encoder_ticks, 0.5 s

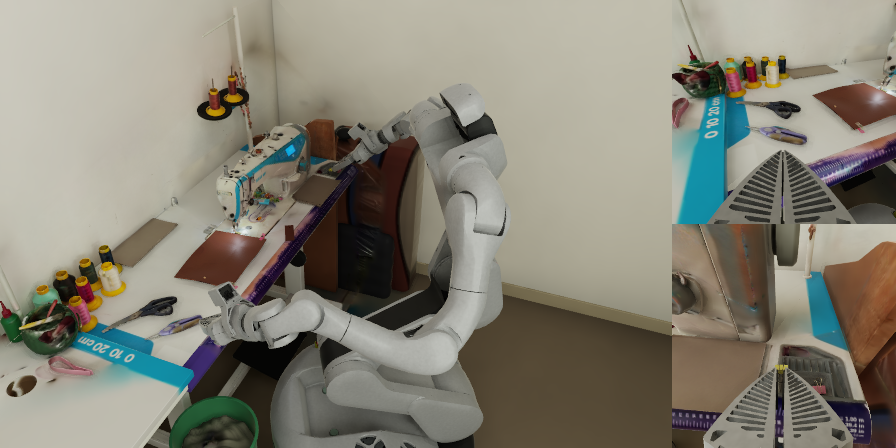R joints -130 -17 71 -106 40 -36 31, 8 -764 40, 67 -35 -65, -46 -89 0, 7. L joints 55 32 11 -108 -10 51 -48, 477 87 95, 52 -64 -56, -78 -63 0, 0. Base. Camera 307 1094 1057, -13 -81 -56, -99 16 0
574,1853,2854,842,2507,1635,2400,7,2671,2417,2172,818,1931,2625,1502,0,0,0,2048

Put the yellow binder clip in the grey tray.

580,1845,2849,884,2494,1664,2416,0,2671,2417,2172,818,1931,2625,1502,0,0,0,2048
